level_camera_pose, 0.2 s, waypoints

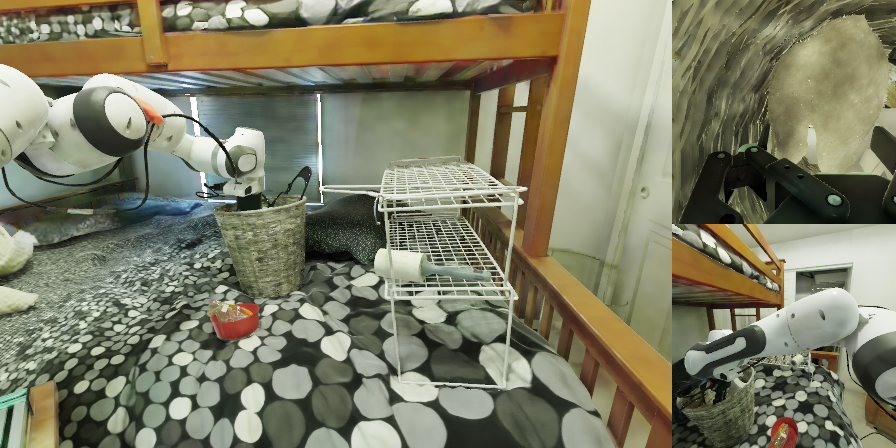R -278 378 1023, -10 99 5, 89 7 46, 88. Camera 510, 0 30 95, 100 1 0
R431594506490599505589507546088

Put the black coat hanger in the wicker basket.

R430595508489599506588507546088
